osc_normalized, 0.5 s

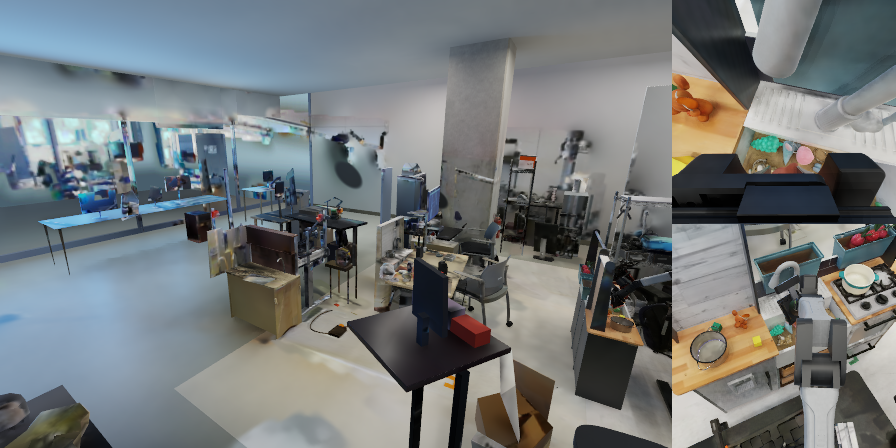R 570 -203 192, 62 17 -77, 26 -96 -1, 36. Camera 1027 2990 1475, 56 -79 -25, -81 -58 0

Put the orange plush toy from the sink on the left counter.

[-0.043, 0.334, 0.095, -0.041, 0.067, 0.240, 0.14]
